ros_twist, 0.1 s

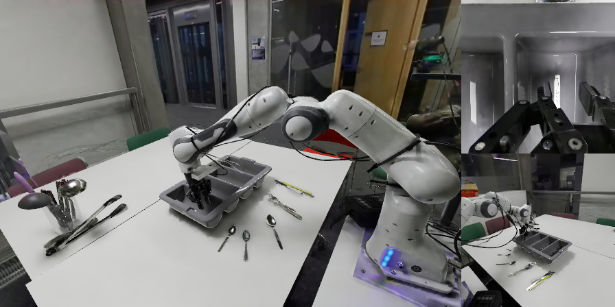R 661 176 92, -31 0 -95, 1 100 0, 37. Camera 74 717 689, 56 -71 -42, -80 -60 -6

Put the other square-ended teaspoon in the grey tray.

twist: {linear: {x: -0.020, y: 0.015, z: 0.134}, angular: {x: -0.01, y: -0.17, z: -0.62}}
gripper: {position: 0.040}
